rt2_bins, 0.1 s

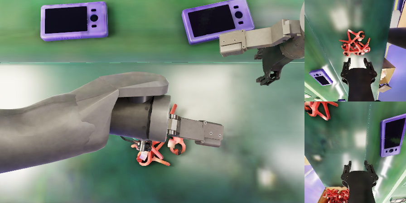R 479 -264 124, 0 0 -100, 100 0 0, 53. L 326 8 130, -3 -4 -100, -99 16 3, 53. Camera 301 -3 696, 17 1 -99, 0 -100 -1

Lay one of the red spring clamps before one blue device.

0 128 128 128 128 128 128 73 133 128 126 126 130 116 73
